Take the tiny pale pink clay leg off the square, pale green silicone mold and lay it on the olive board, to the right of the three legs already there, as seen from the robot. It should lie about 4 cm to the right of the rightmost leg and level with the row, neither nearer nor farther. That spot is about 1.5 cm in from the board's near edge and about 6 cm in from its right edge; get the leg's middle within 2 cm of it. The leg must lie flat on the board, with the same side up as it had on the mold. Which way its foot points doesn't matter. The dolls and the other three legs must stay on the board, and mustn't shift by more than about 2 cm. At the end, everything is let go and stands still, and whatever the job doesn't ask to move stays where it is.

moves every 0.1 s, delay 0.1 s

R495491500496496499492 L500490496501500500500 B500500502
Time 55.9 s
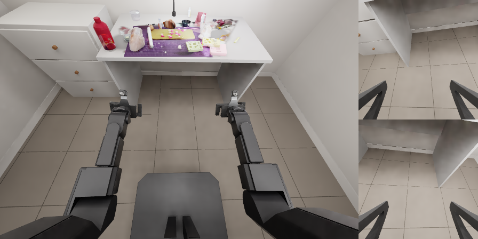C560 R570634348506553585599488501099e579611231 L434634344488554584599515505099e431611227

R490483499493492498491 L500481492502500500500
R487464504494488496487 L501468488504500500500
R487456506493486495493 L499466483503500500500
R485454507494486496489 L497463482504500500500
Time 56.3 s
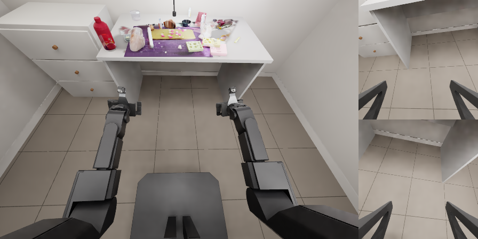C560 R566631346499564577598487513086e582610233 L436627343489552585599515504099e431611225

R484456505493486496492 L494460484505500501500
R483460503492486496488 L494460484504499501500
R484459504492486495492 L495460484504499501500
R485460504492486495488 L497461484505500501500
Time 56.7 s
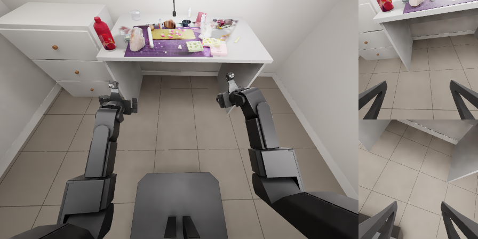C560 R559615346486577562592486537068e588605246 L436611337489548587599514505099e430611221

R484461505492486496493 L496462483504500501500
R485463503491486496489 L495462482504500501500
R485464503491486496492e548448546 L495460483505500501500
R486466504491486496488e570420551 L495461483504499501500
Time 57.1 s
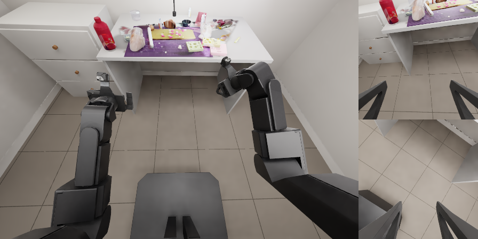C560 R549600346476585546581492558053e593595261 L436596332489543590599513505099e429610219

R503471502490486486492 L496461483504499501500
R494470502490487491488 L497460485505500501500
R483473501489485494493 L496457486506500501500
R490478502490489493500e508428534 L496461488505500501500
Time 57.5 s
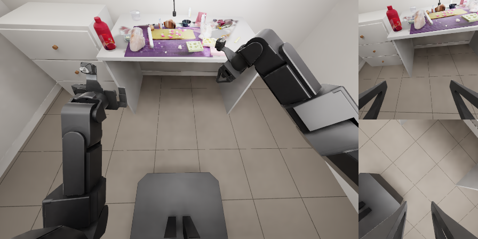C560 R545587345475592530568495573038e612568278 L436585326489540591599513506099e427610219

R500479506492493493500e504435526 L497461491506500501500
R505491505495497495500 L497475495505499501500
R506502505498501497500 L496487498503499501500
R506509501 L496496500
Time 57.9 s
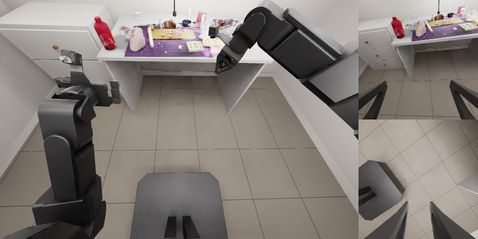C560 R540577345477596516556499583034e613544290 L436573322489536593599513506099e425609221

R504507500 L496496500
R504507500 L496496500
R503507500 L496496501
R504506500 L497496501
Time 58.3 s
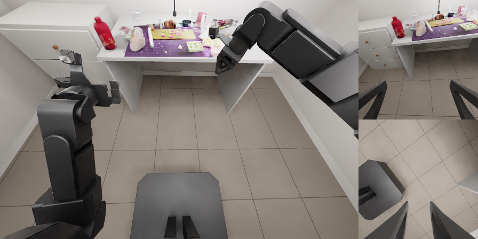C560 R540577345478596516556500583034e613544290 L436573322489536593599513506099e425609221

R503505500 L498497501
R502502501
hold
hold
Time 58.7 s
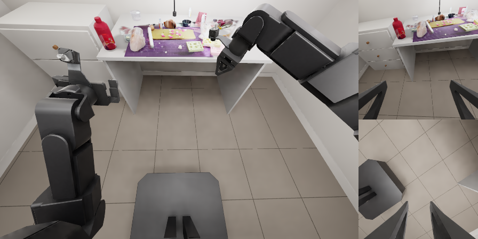C560 R541579345478596515557500582034e613544290 L435572322489535593599514507099e425609222

B505501500
B510501500
B515502500
B518503500
B520503500
B520503500
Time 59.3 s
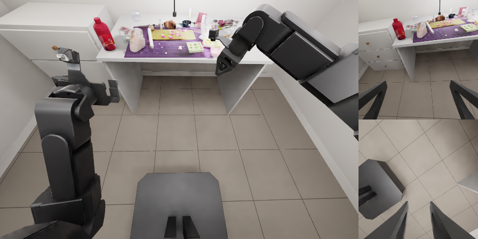C560 R541579345478597515557500582034e613544289 L435572322489535593599514507099e425609222

B520503500
B520503500
B520503500
B520503500
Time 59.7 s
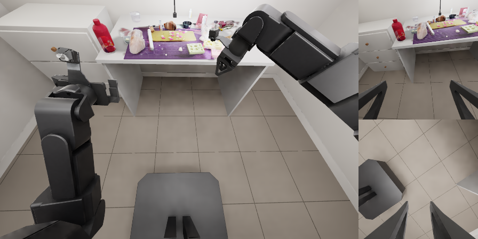C560 R541579345478597515557500582034e613544289 L435572322489535593599514507099e425609222

B520503500
B520503500
B520504500
B520504500
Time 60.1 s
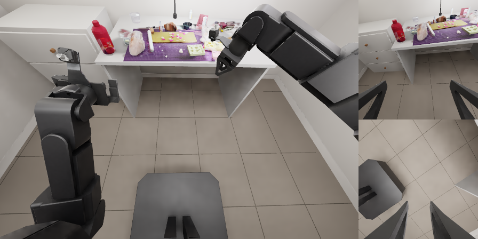C560 R541579345478597515557500582034e613544289 L435572322489535593599514507099e425609222

B520504500
B520503500
B520503500
B520503500
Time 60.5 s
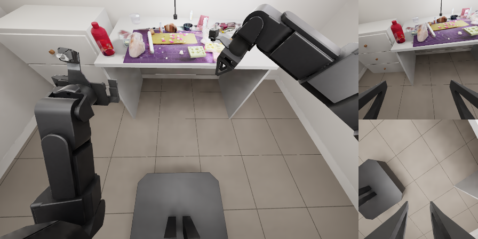C560 R541579345478597515557500582034e613544289 L435572322489535593599514507099e425609222

B520503500
B520503500
B520503500
B520503500
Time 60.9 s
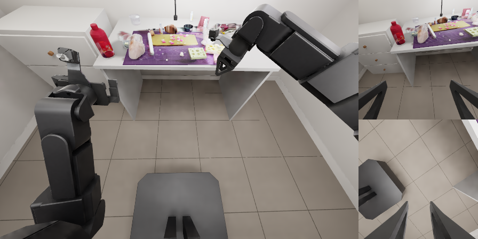C560 R541579345478597515557500582034e613544289 L435572322489535593599514507099e425609222

B519503500
B519503500
B519503500
B520504500
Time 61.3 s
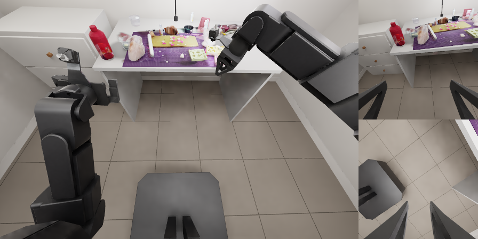C560 R541579345478597515557500582034e613544289 L435572322489535593599514507099e425609222

B520504500
B520504500
B520503500
B520503500
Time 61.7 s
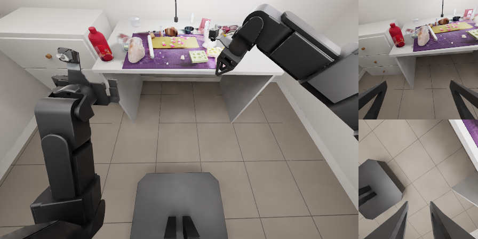C560 R541579345478597515557500582034e613544289 L435572322489535593599514507099e425609222

B520503500
B520503500
B520503500
B520503500
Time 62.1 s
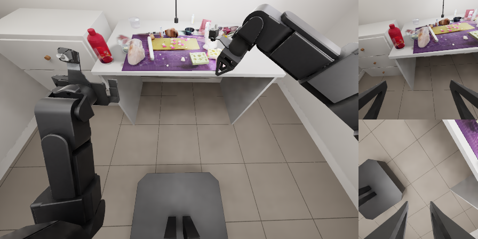C560 R541579345478597515557500582034e613544289 L435572322489535593599514507099e425609222

B520503500
B520503500
B520504500
B520504500
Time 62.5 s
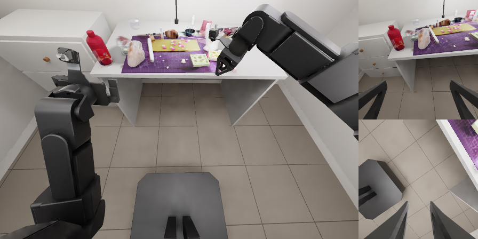C560 R541579345478597515557500582034e613544289 L435572322489535593599514507099e425609222

B520504500
B520503500
B520503500
B520503500
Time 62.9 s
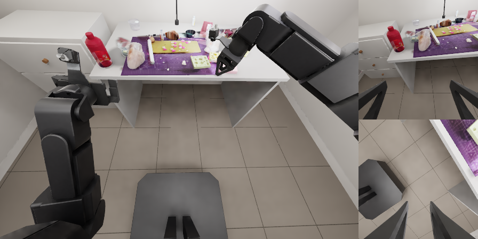C560 R541579345478597515557500582034e613544289 L435572322489535593599514507099e425609222

B520503500
B520503500
B520503500
B520503500
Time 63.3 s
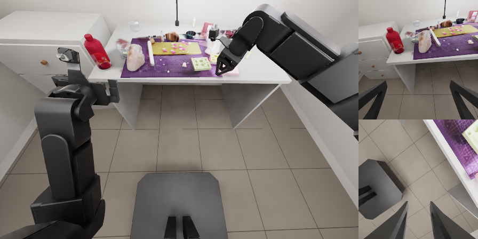C560 R541579345478597515557500582034e613544289 L435572322489535593599514507099e425609222

B520503500
B520503500
B520504500
B520504500
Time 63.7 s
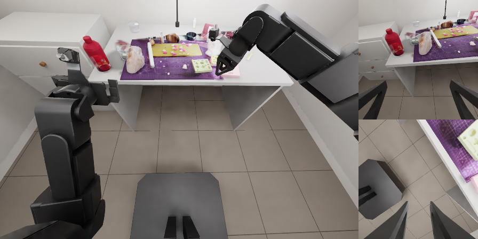C560 R541579345478597515557500582034e613544289 L435572322489535593599514507099e425609222

B520504500
B520503500
B520503500
B520503500
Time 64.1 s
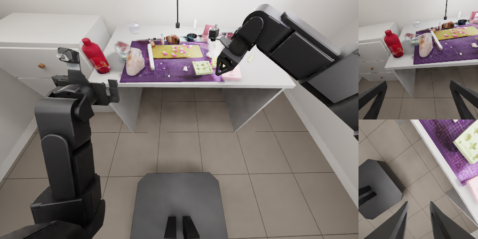C560 R541579345478597515557500582034e613544289 L435572322489535593599514507099e425609222

B520503500
B520503500
B520503500
B520503500
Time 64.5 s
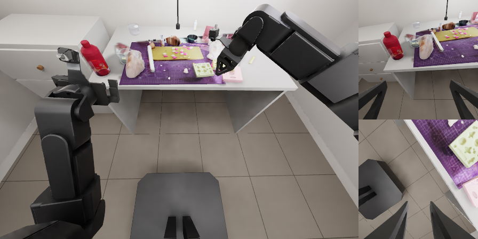C560 R541579345478597515557500582034e613544289 L435572322489535593599514507099e425609222

B519503500
B519503500
B519504500
B520504500
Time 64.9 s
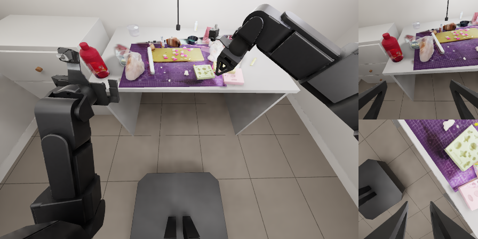C560 R541579345478597515557500582034e613544289 L435572322489535593599514507099e425609222

B520504500
B520503500
B520503500
B520503500
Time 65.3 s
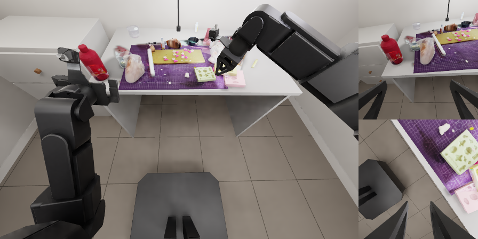C560 R541579345478597515557500582034e613544289 L435572322489535593599514507099e425609222

B520503500
B520503500
B520503500
B520503500
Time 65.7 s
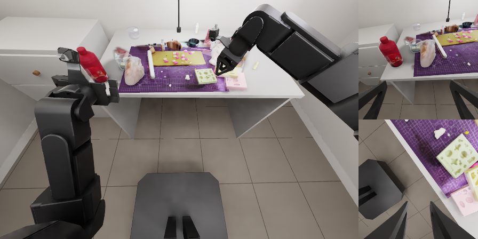C560 R541579345478597515557500582034e613544289 L435572322489535593599514507099e425609222

B520503500
B520503500
B520504500
B520504500
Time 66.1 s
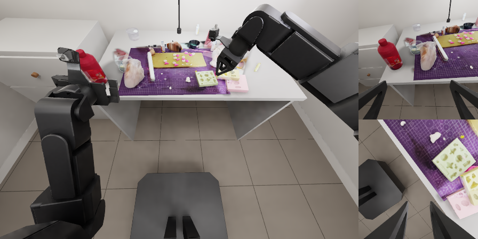C560 R541579345478597515557500582034e613544289 L435572322489535593599514507099e425609222

B520504500
B520503500
B520503500
B520503500
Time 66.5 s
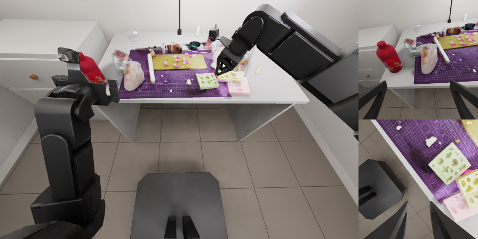C560 R541579345478597515557500582034e613544289 L435572322489535593599514507099e425609222

B520503500
B520503500
B520503500
B520503500
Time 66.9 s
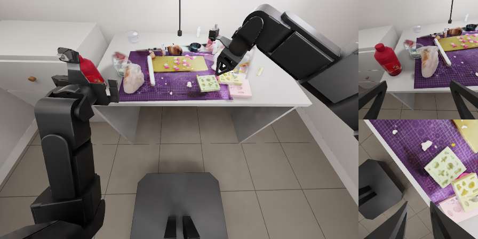C560 R541579345478597515557500582034e613544289 L435572322489535593599514507099e425609222

B520503500
B520504500
B520504500
B520504500
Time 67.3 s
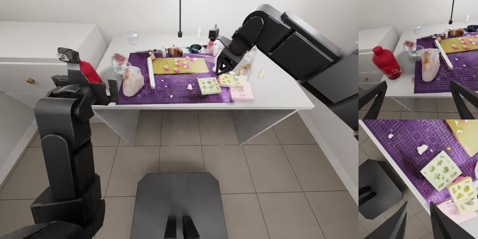C560 R541579345478597515557500582034e613544289 L435572322489535593599514507099e425609222

B520503500
B520503500
B520503500
B520503500
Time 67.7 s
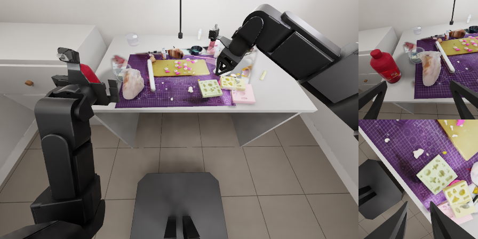C560 R541579345478597515557500582034e613544289 L435572322489535593599514507099e425609222

B520503500
B520503500
B520503500
B520503500
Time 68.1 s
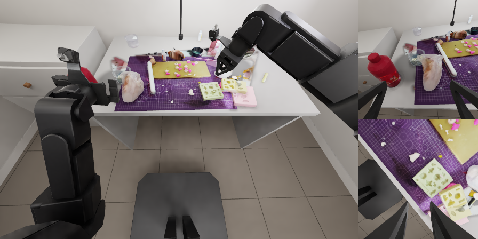C560 R541579345478597515557500582034e613544289 L435572322489535593599514507099e425609222

B520504500
B520504500
B520504500
B520503500
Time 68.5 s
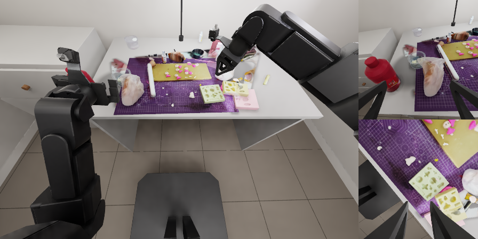C560 R541579345478597515557500582034e613544289 L435572322489535593599514507099e425609222

B519503500
B519503500
B520503500
B520503500
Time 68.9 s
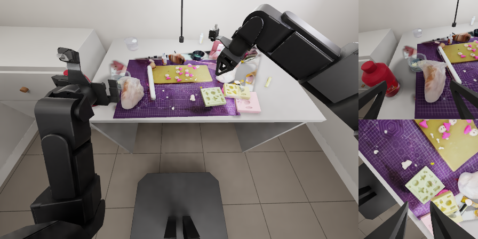C560 R541579345478597515557500582034e613544289 L435572322489535593599514507099e425609222

B520503500
B520503500
B520503500
B520503500
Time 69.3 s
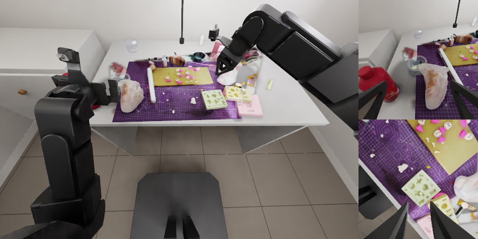C560 R541579345478597515557500582034e613544289 L435572322489535593599514507099e425609222

B520503500
B520504500
B520504500
B520504500
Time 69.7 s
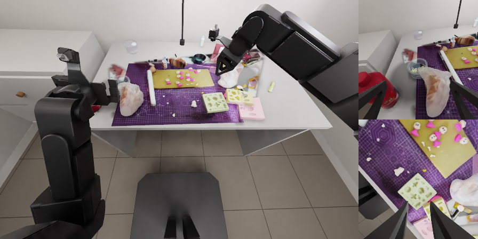C560 R541579345478597515557500582034e613544289 L435572322489535593599514507099e425609222

B520503500
B520503500
B520503500
B515503500
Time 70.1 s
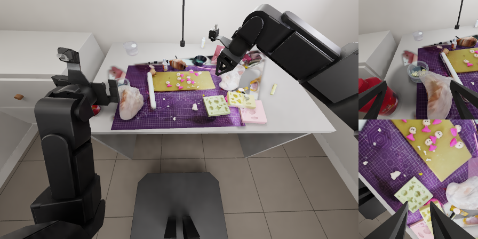C560 R541579345478597515557500582034e613544289 L435572322489535593599514507099e425609222

B510502500
B505501500
hold
hold
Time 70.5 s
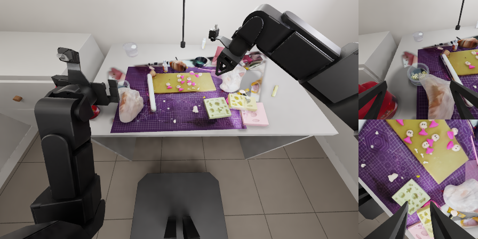C560 R541579345478597515557500582034e613544289 L435572322489535593599514507099e425609222

hold
R503507498500495499500
R505513496500490497500
R511522495498488495500e505486500
R515526495498486494500e505481501
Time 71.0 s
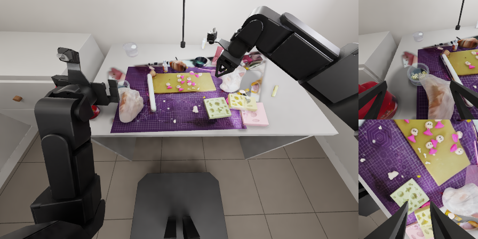C560 R540582344478597513547498588034e613544289 L435572322489535593599514507099e425609222

R520523497498486492500
R516519500499487494500
R513523498499486494500
R513524497499485494500e497483507
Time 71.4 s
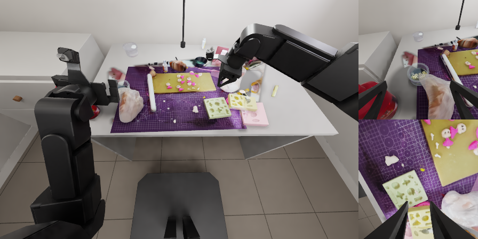C560 R545590342483598508527497596034e614540290 L435572322489535593599514507099e425609222

R512524497498486494500e495481508
R517521499499486491500
R514521500500486494500
R510524497499485494500
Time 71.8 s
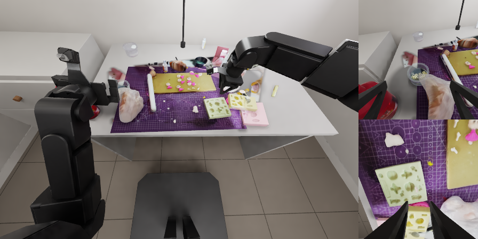C560 R550600340491600504501497600034e612536292 L435572322489535593599514507099e425609222

R502515498499491497500e492497507
R499516498498493497500e490498508
R503515499499490495500
R501512502500491497500
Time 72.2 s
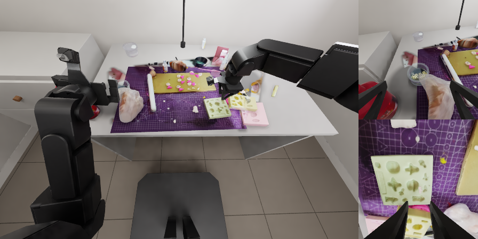C560 R552607338495600501487498599034e611536293 L435572322489535593599514507099e425609222

R499508501500494498500
R499508500500497499500
R499510500500497499500
R498511499499496499500
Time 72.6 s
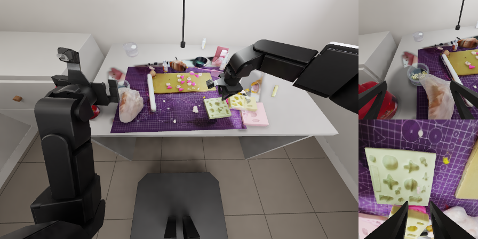C560 R554609339498600502477497597034e609536295 L435572322489535593599514507099e425609222

R497512498498497499500
R498511498499497499500
R499511499499497499500
R498508498
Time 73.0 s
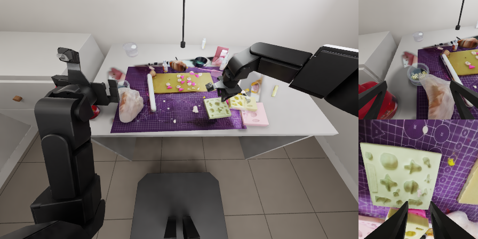C560 R554612339500600501473499596034e607538295 L435572322489535593599514507099e425609222

R497505499
R497503499
R497504499
R497504499
R497503499
R497503499
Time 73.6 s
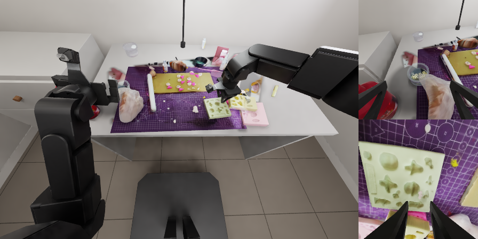C560 R554614339500600501472499596034e607538296 L435572322489535593599514507099e425609222

R498502499
hold
hold
hold
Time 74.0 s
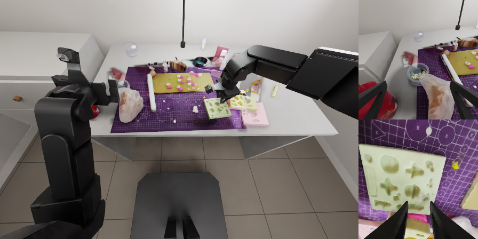C560 R553614338500600500472500596034e606539296 L435572322489535593599514507099e425609222

hold
R498502501
R497504501
R496506501
R495506501
R497504501
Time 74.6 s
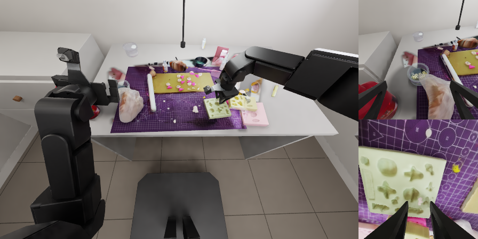C560 R552616338500600500471500596034e605540296 L435572322489535593599514507099e425609222

R499502501
R500502501
R501503501
R500503501
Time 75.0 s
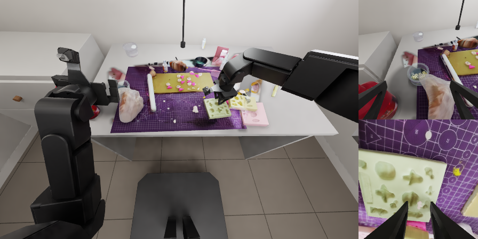C560 R552617339500600500471500596035e605541296 L435572322489535593599514507099e425609222

R501504500
R500500500
hold
hold
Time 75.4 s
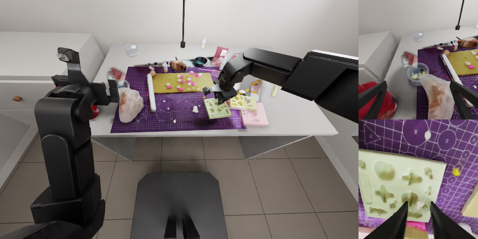C560 R551617339500600500471500596035e605541296 L435572322489535593599514507099e425609222

hold
hold
R500500500500500501495
R500500500500500501495
